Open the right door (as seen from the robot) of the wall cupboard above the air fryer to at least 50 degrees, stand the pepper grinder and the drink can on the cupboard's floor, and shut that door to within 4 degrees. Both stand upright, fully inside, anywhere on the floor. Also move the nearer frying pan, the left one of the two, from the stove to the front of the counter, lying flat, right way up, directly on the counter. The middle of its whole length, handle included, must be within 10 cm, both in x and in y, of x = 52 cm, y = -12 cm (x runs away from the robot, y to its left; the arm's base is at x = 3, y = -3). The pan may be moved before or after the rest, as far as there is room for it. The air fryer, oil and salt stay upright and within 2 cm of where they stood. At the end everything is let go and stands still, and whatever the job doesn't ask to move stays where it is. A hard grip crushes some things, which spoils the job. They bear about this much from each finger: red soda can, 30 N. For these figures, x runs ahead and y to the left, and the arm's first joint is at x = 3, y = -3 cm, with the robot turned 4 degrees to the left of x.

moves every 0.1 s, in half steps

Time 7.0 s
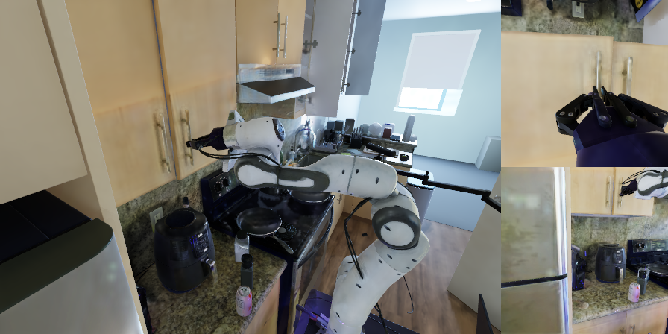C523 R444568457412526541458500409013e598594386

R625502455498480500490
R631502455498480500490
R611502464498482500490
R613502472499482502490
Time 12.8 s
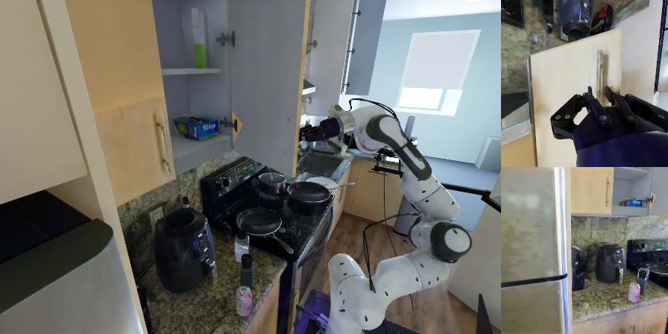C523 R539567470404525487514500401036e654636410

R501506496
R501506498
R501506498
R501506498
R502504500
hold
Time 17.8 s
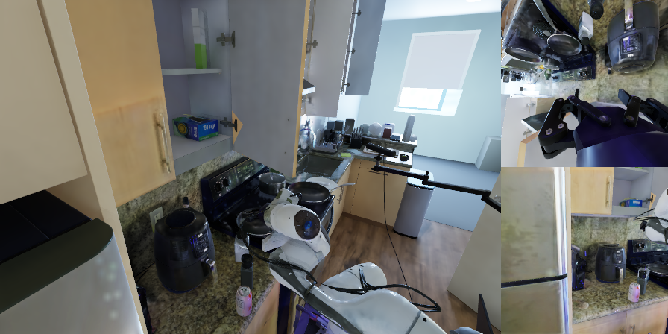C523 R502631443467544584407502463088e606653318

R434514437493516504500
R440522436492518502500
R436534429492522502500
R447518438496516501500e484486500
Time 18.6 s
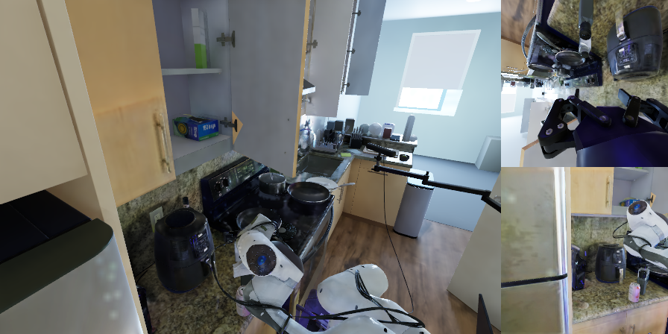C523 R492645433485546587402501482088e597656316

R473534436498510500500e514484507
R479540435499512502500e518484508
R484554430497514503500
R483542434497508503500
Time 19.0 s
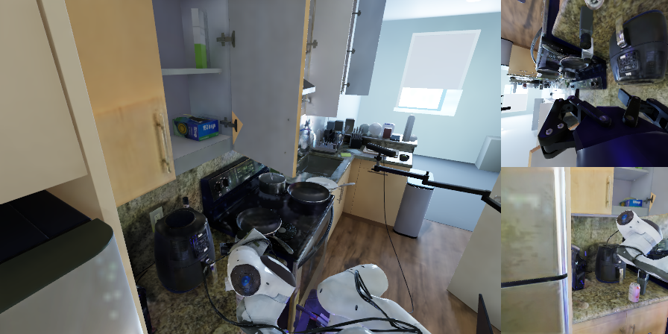C523 R490656427494546589400501493088e596658315

R486544431497506503500
R490550429497506503500e534476513
R495562423497508503500e536474512
R492548430496504501500
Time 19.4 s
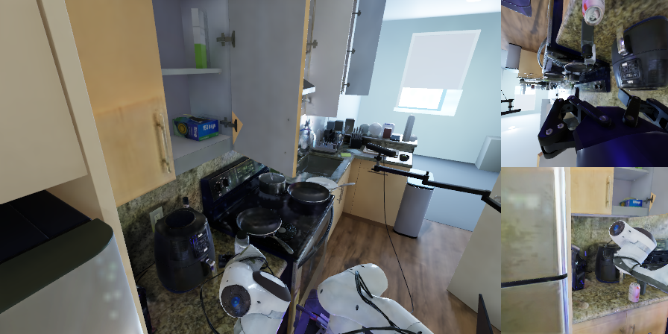C523 R490665423500545589400500499088e597659315

R492552430496504501500
R493556434494504501500
R492568432494506501500e519470510
R492552438494504501500e519466512
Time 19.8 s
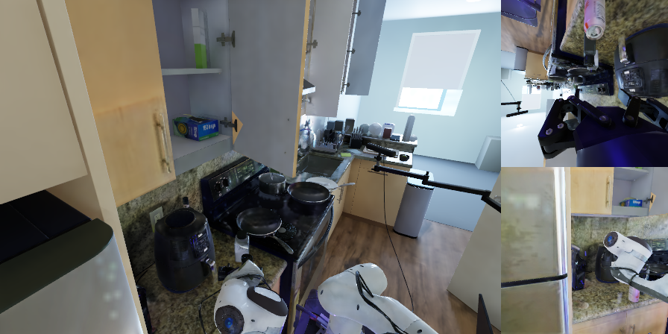C523 R490675419505544590400501505088e598659315

R490560439493502504500
R492566440493502504500
R492580440492504502500
R493564442492502502500
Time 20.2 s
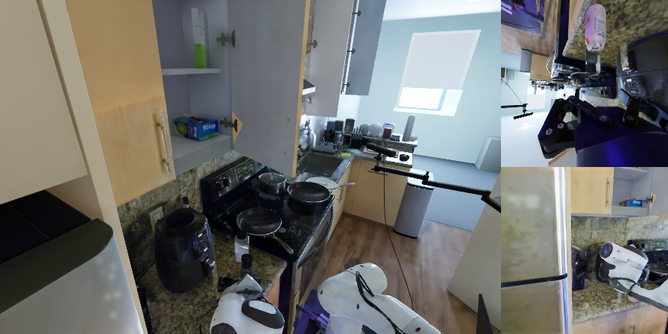C523 R491686416509543590400501509088e598659315

R490568447491500504500e510480506
R489572451491498504500e507482504
R487582454489498505500
R486570458489498505500
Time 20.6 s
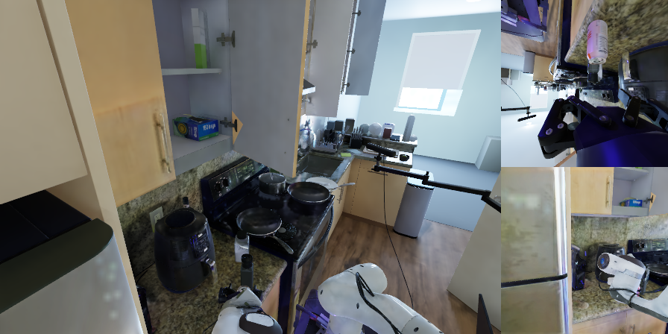C523 R492696414511542590401502511088e598659315

R484562465489496505500
R483552469489496505500
R481548470489494505500
R483544469489494507500
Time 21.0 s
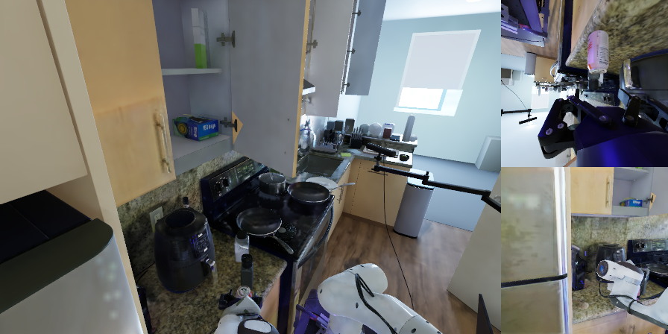C523 R492704415512543590401502512088e596660315

R482538467489494507500
R484532467491494506500
R484528467491494504500
R484526467489494505500
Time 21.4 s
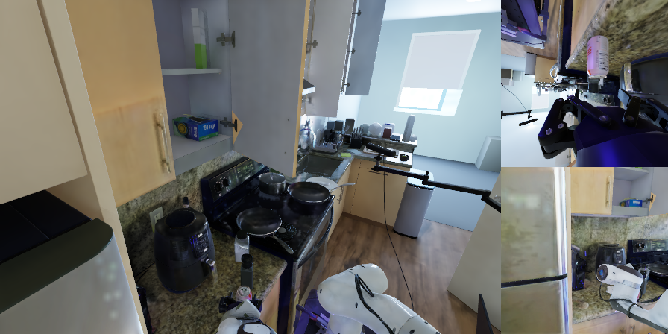C523 R492708415512542590401502513088e595661314

R484526467489494507500
R484526467489494507500
R484522467489494507500
R484516467489494505500
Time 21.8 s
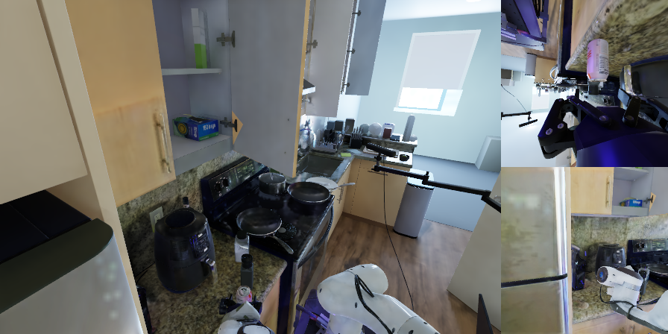C523 R492711415512542590401502513088e594661314

R484510467489492505500
R484508465489492505500
R486508464489492505500
R486508464489494505500
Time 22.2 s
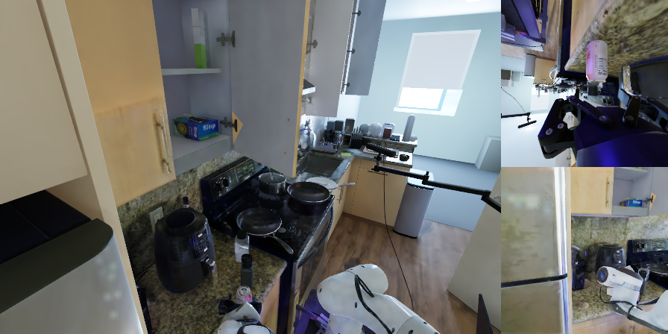C523 R491711415512543590401501512088e594661314

R490506465491494504500
R493500471493496504500
R495496481
R498496490
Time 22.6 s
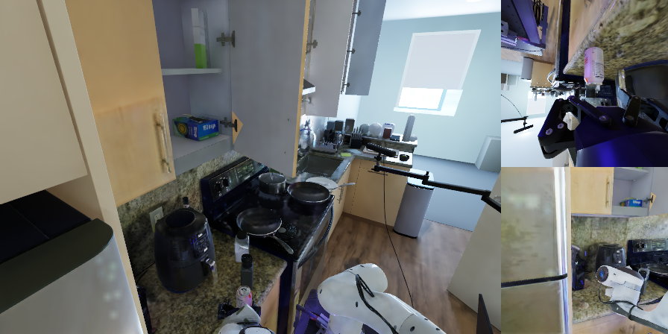C523 R490712411508547588400500509088e596659315

hold
R501498506
R501498506
R501498506
R501498506
R501498506
R501498504
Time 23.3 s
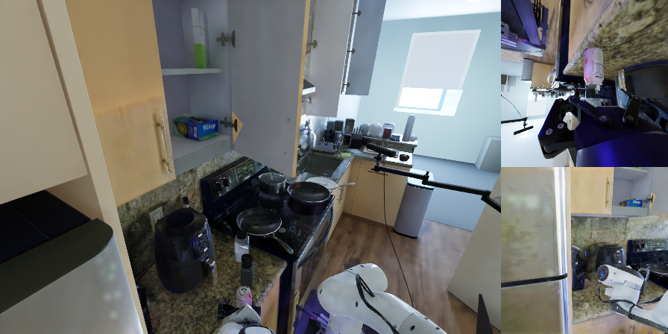C523 R490712411508548587400500510088e596658315

hold
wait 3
R499510515
R502522528
R504534542
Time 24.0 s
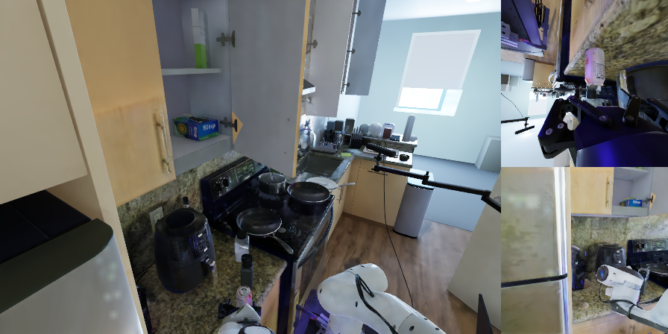C523 R491713412509548587401500511088e596658315

R502540553
R501540557
R501540557
R502538555
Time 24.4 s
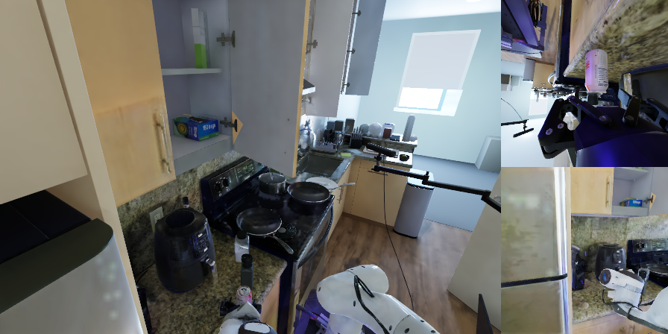C523 R491719419511547587401501512088e591660314

R502538553
R502536553
R502536551
R504536551
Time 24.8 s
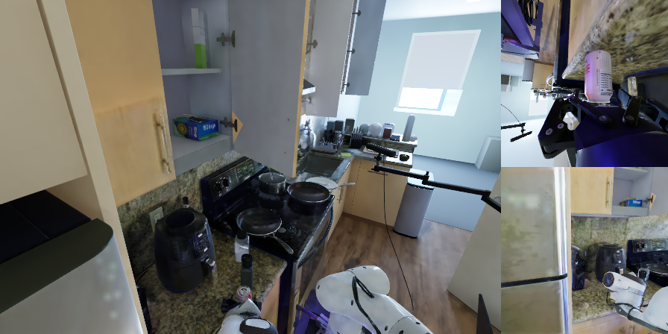C523 R492725426511547588401500512088e586661314

R503536549
R502524536
R499514523
R498504511
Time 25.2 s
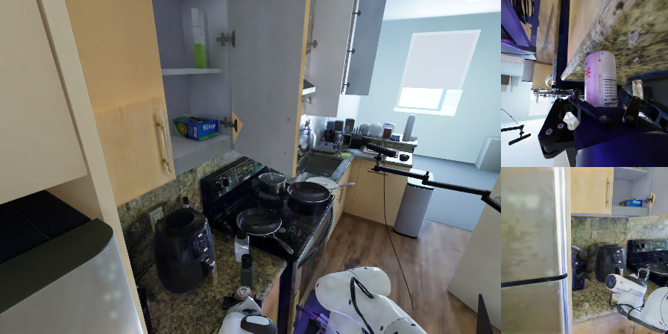C523 R493728431511547588401500512088e582662313

R497502505500494500500
R499502502500494500500
R499502502500494500500
R500502502502494500478
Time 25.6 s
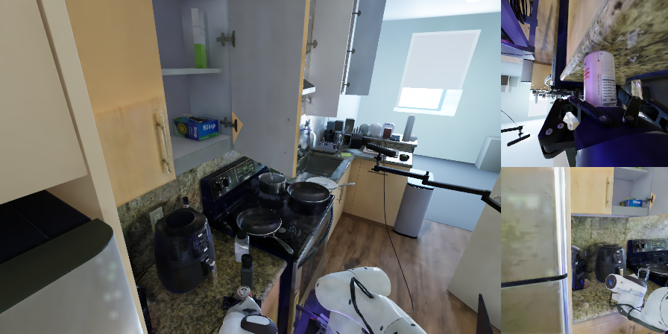C523 R492729431510547588401500511087e582662313

R502500501501496498478
R502500501500496498479
hold
hold
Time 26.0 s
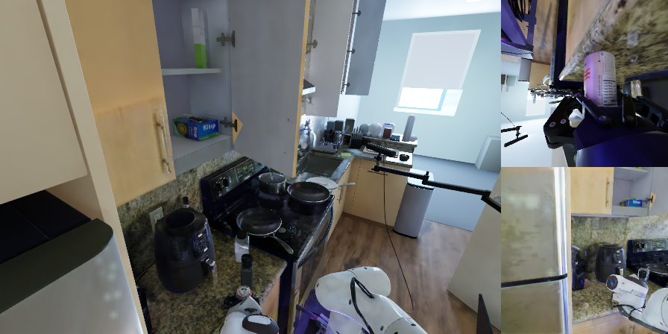C523 R492729432508547588400500510067e582662313

hold
hold
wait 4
R501478494
R500458490
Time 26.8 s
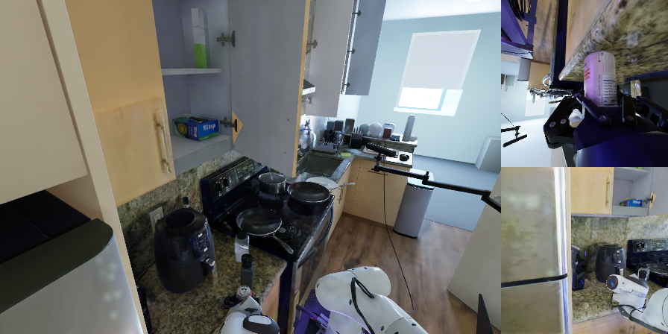C523 R492728431508547588400500509067e583662313

R500420482
R502390475
R505374470
R505368470505502497500
